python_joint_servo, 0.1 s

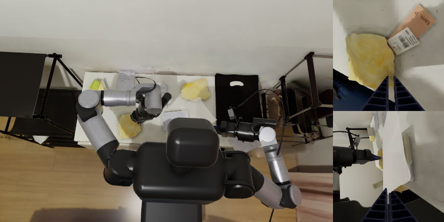R joints 21 -53 -18 -130 -122 69 -73, 213 -143 110, 23 91 -35, -8 -34 -94, 5. L joints -84 57 -73 -121 92 102 -14, 249 194 36, -11 32 -94, 29 -89 -34, 11. Camera -40 56 1189, 30 0 -96, 3 -100 1
right.servo_j([0.372, -0.924, -0.306, -2.275, -2.136, 1.200, -1.281])
right.gripper.move(0.005)
left.servo_j([-1.466, 1.000, -1.273, -2.118, 1.612, 1.784, -0.251])
left.gripper.move(0.011)

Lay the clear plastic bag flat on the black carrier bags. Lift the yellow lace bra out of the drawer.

right.servo_j([0.394, -0.920, -0.371, -2.171, -2.190, 1.271, -1.349])
right.gripper.move(0.000)
left.servo_j([-1.542, 1.006, -1.318, -2.104, 1.663, 1.757, -0.246])
left.gripper.move(0.024)
